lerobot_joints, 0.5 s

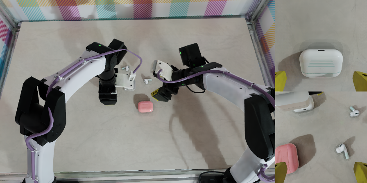R joints 18 106 65 -20 -39 -46, 363 -76 81, 17 71 -68, 97 -25 -2, 79. L joints -30 125 99 -65 -1 60, 359 101 43, -1 1 -100, -100 0 1, 80. Camera -6 2 812, 42 -1 -91, -3 -100 -1
{"right_j1.pos": 18.5, "right_j2.pos": 105.5, "right_j3.pos": 65.1, "right_j4.pos": -20.1, "right_j5.pos": -38.5, "right_j6.pos": -45.6, "right_grip.pos": 85, "left_j1.pos": -29.9, "left_j2.pos": 124.6, "left_j3.pos": 99.2, "left_j4.pos": -65.3, "left_j5.pos": -0.6, "left_j6.pos": 60.3, "left_grip.pos": 86}

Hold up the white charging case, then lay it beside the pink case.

{"right_j1.pos": 28.0, "right_j2.pos": 117.0, "right_j3.pos": 69.9, "right_j4.pos": -5.7, "right_j5.pos": -43.8, "right_j6.pos": -41.1, "right_grip.pos": 86, "left_j1.pos": -30.0, "left_j2.pos": 105.2, "left_j3.pos": 77.8, "left_j4.pos": -63.0, "left_j5.pos": -0.6, "left_j6.pos": 60.3, "left_grip.pos": 86}
